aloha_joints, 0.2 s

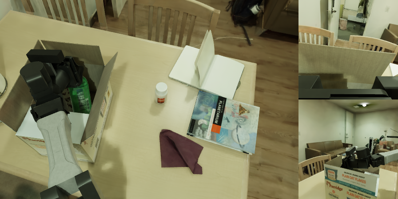R joints 42 135 123 -2 36 1, 550 364 207, 97 9 -21, 11 -98 14, 27. Camera 145 0 814, 50 14 -85, 27 -96 0
[0.736, 2.362, 2.138, -0.040, 0.633, 0.017, 0.36]

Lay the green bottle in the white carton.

[0.720, 2.467, 2.273, -0.199, 0.619, 0.058, 0.00]
